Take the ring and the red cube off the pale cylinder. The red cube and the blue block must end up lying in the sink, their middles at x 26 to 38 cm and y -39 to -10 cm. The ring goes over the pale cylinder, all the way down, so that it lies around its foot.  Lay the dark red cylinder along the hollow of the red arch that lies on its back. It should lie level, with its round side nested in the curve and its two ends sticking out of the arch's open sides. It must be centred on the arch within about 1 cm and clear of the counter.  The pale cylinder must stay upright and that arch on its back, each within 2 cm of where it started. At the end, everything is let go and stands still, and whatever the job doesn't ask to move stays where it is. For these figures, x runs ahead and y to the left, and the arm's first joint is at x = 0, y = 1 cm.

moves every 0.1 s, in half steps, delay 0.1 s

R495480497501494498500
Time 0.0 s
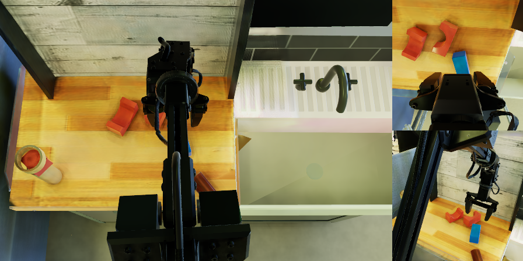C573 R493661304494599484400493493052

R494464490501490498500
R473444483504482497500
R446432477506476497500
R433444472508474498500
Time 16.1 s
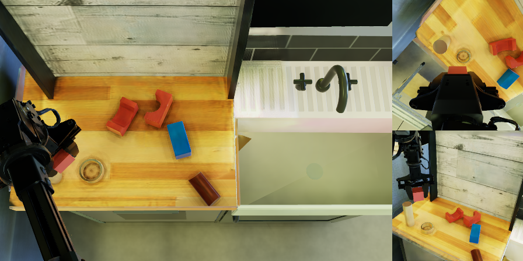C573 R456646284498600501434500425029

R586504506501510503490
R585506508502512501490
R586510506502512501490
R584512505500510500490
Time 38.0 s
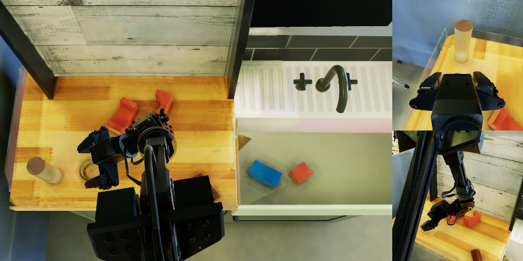C573 R457672285422559478528502404051

R499528502
R499526502
R501526503
R501518503501502498479
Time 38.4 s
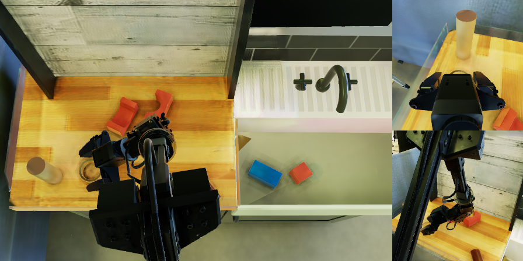C573 R457676284422558477529501404051

R501510503501504498479
R500504504501502498489
R501502503501502498491
R501502503501502498491
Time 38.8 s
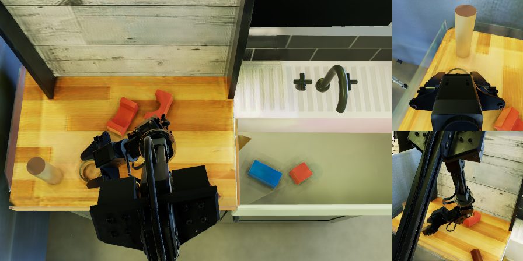C573 R457677285422558478529502404040

R501502503501502498491
R501476498
R501452494497500501490
R501440498
R501440498
R501464498
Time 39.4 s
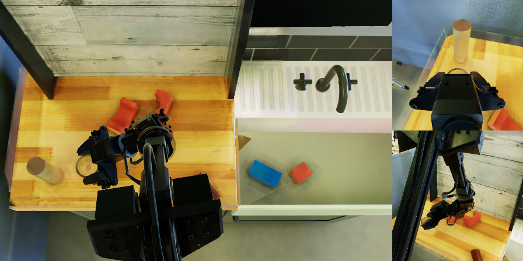C573 R457669286422558479527502404040

R502484497
R501494494
R501496494
R501496494
R501496494
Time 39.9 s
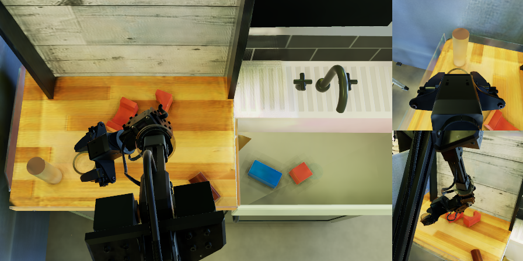C573 R457667286421558479527503404040

R502496497
hold
hold
hold
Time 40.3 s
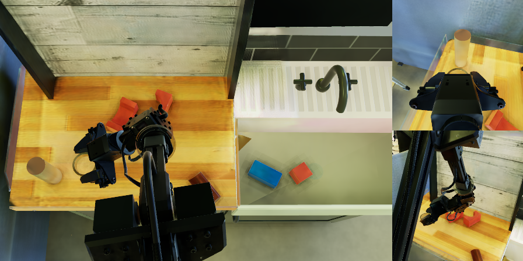C573 R457667285422558479528502404040

hold
R503484502499502502490
R506468506498504503490
R493440508501502510490
R478420506501500514490
R455422503501500514490
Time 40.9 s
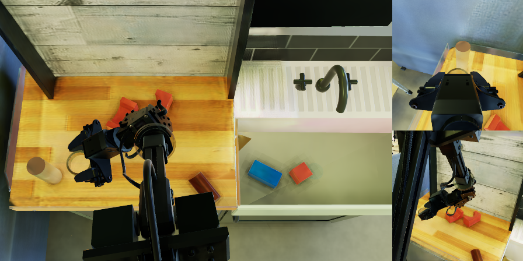C573 R456659284419554477528501404040

R438432500500502516490
R439468494499498513490
R456498496502496508490
R471512498
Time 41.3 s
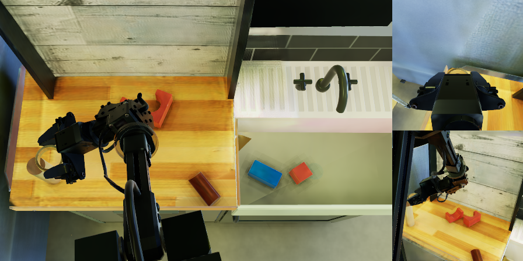C573 R447649283415547476528502404040

R477514501
R480514503501502503490
R482514504
R484512505501502503490
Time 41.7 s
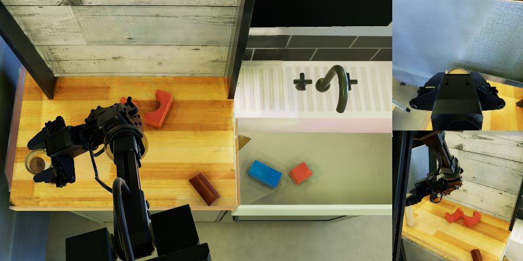C573 R444651282414545475528501404040

R484512505
R486512504
R489508503
R494504506
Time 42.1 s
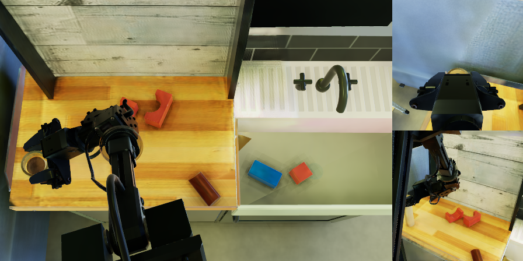C573 R442652282414544475529501404040

R496504507
R495504509
R496504507
R495502504
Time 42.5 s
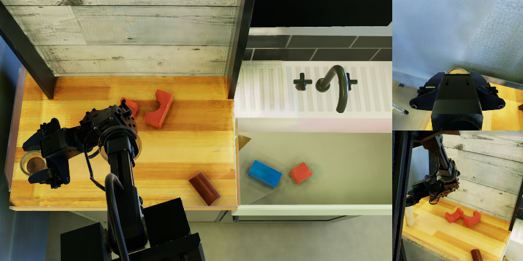C573 R441653282414544475528502404040

hold
hold
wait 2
R503504504499502502490
R506510506
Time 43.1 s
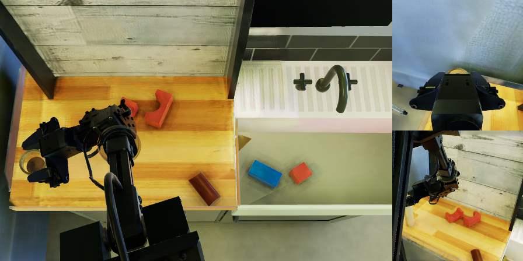C573 R441653283413544476528502404040

R509512505499504502490
R502510501
R497508498497500501490
R492506493
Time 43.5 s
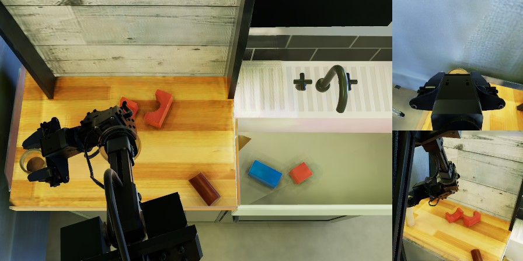C573 R441655283413543477527503404040

R494506494
R496508495
R497510496
R504512500
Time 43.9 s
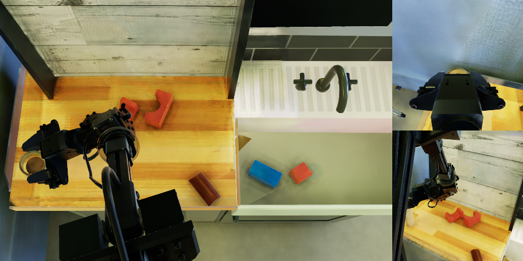C573 R440656283413543477527502404040

R507514504
R509512505500502500490
R509508505
R505510503500502496490
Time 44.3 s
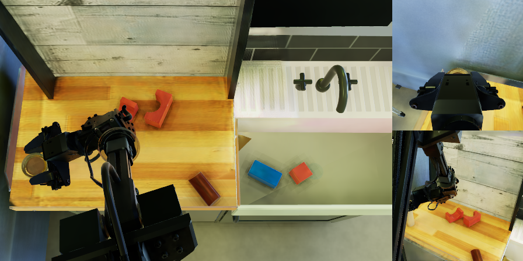C573 R440658283413543476528502404040

R504514500499502493490
R503514499500500491490
R502516497500500491490
R501518494500498491490
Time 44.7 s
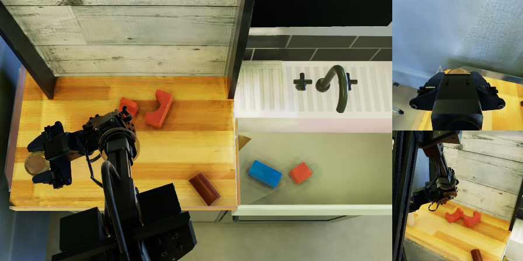C573 R440660284414546479526503403040

R499516493501496489490
R499516493499496490490
R498514495500498491490
R500516496501498489490
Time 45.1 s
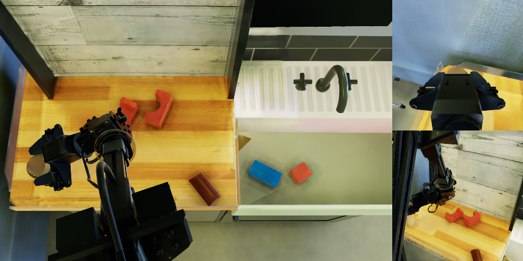C573 R440663283417552479526503404040

R500516496500498491490
R501518494500498491490
R501518494501498489490
R502518497501498489490
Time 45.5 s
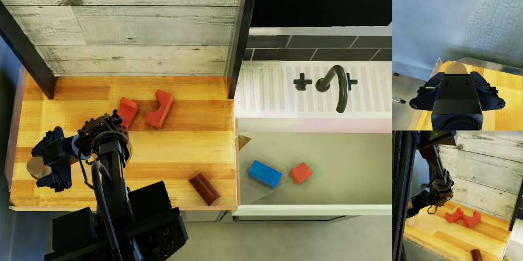C573 R440666283420556479526502404040

R500512496501498494490
R500512496
R502514497
R501516498
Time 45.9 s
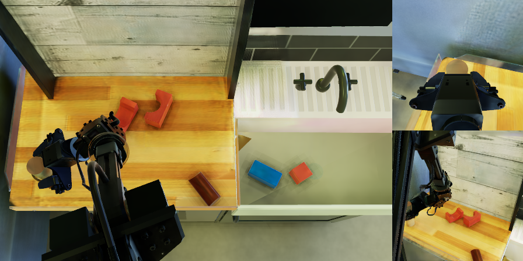C573 R440669283422559479527501404040

R501516498
R500516500
R500516500
R501510498
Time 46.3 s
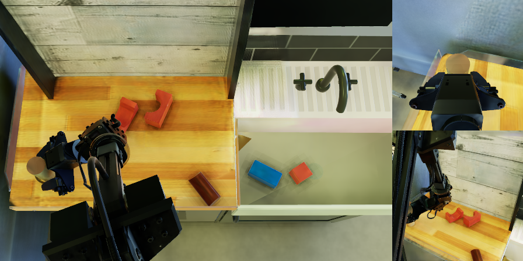C573 R440672283422559479527501404040

R500510500
R500514500
R501516498
R500516500
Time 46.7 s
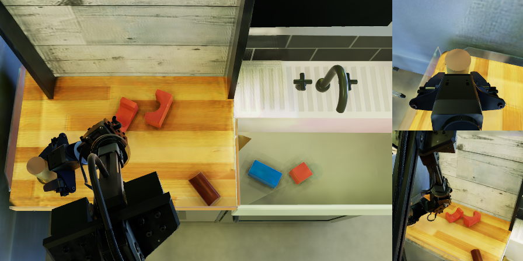C573 R440674283422559479527501404040

R500514500
R501516498
R501512498
R500506500500498500514
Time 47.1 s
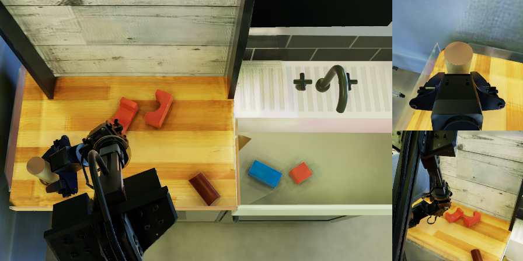C573 R440677283422559479527501404040

R500500500500498500513
R500500500500500500509
hold
hold
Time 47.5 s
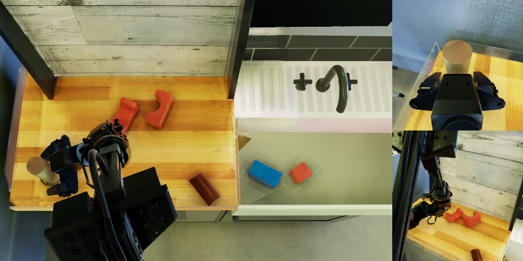C573 R440677283422559479527502404051

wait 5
R521480503
R539462508497502501500
R553446516501510494500
R560436520504518489500
R566446521507528483500
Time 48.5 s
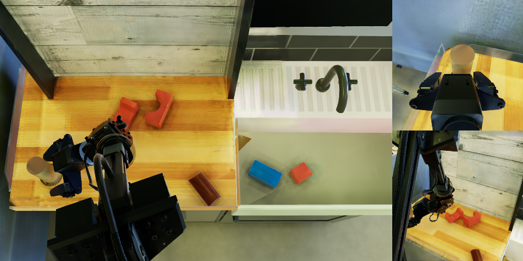C573 R444671282424561478527500404051

R565462515507532479500
R564474508505532478500
R564480504504532477500
R566482505502532476500
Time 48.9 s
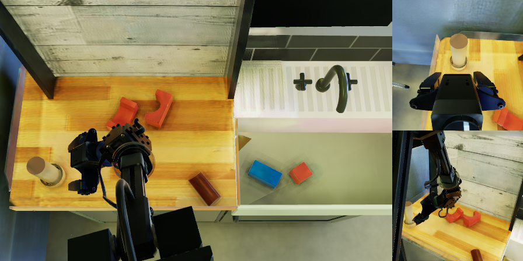C573 R456665283433574497504500400051

R566482505502532476500
R566486505502534476494
R567488503499532477494
R565490502496532477500
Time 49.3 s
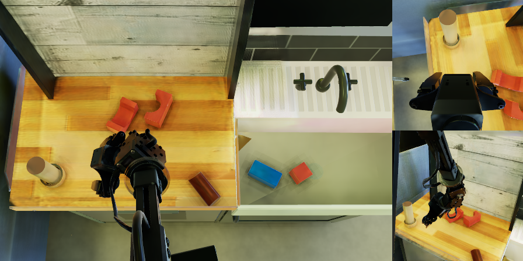C573 R467664283448585509482499402046

R565492502496534477500
R566492500495532477500
R566492500494532478500
R567492503493532480500
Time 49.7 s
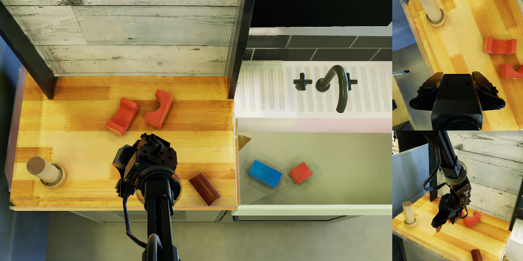C573 R478663283465593514460499408046

R566494505491532479500
R565500502488532480500
R565506497486532481500
R544502499492520489500
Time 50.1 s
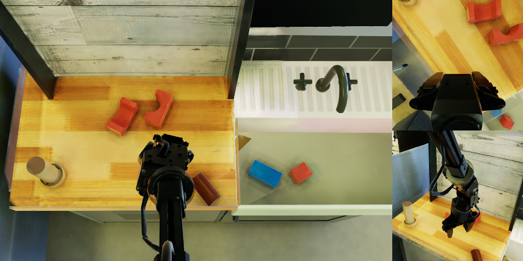C573 R490664283483598512441499419046

R540502502493516492500
R545504497488522489500
R545506497489522487500
R529504498493512492500
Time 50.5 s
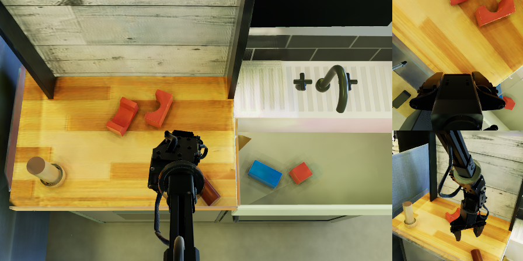C573 R496665283491599508431500427046

R522508498496508495500
R521512500496510495500
R521514500494512494500
R521512500496510495500
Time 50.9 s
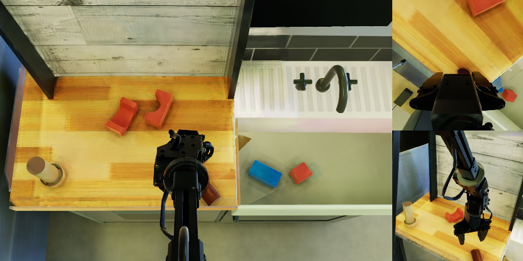C573 R498667283494600506428500431046

R521512500496508495500
R520512502496510495500
R518512501496510495500
R514508499497506496500
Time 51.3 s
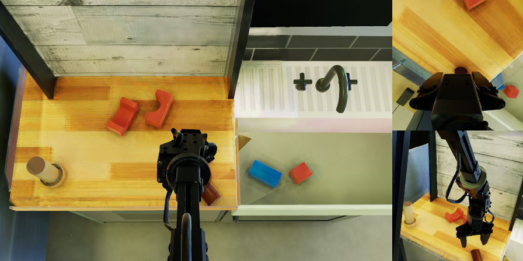C573 R500669283497600503425500434046

R512502500
R512500500
R511500501
R511498501
R509500500
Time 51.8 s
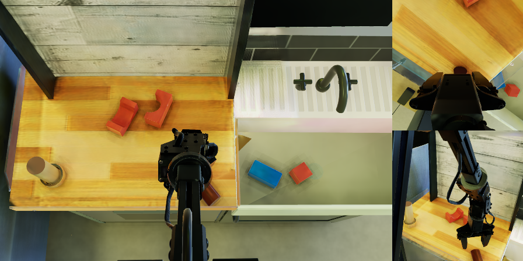C573 R501670283498600503424500434046

R507500499
R503498502
hold
hold
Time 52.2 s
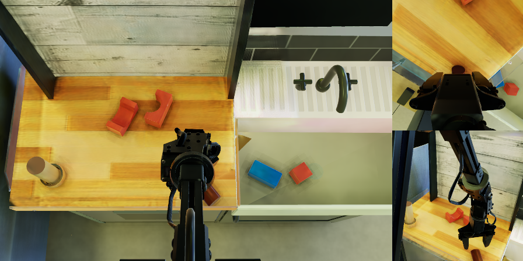C573 R502670283498600503424500435046

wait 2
R501518494499500502500
R501534487496500503500
R500540488
R499536493
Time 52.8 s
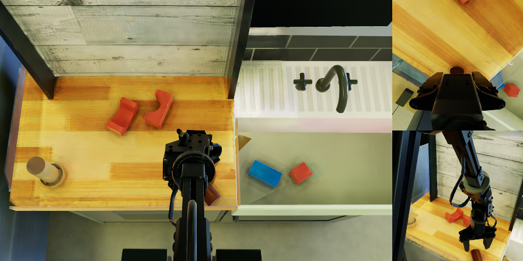C573 R502673284498600503424501435046

R498534492
R498532492
R498520492499502502472
R497508494499500502472
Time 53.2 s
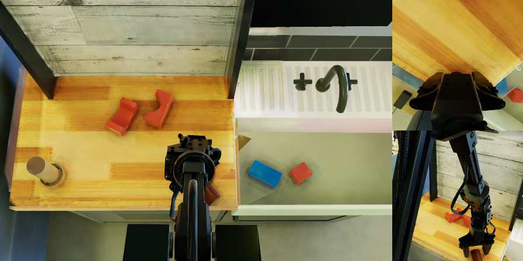C573 R502679283498600502424500435033

R497502496499500502485
R497502496499502502491
R497502496499502502491
R497502496499502502492
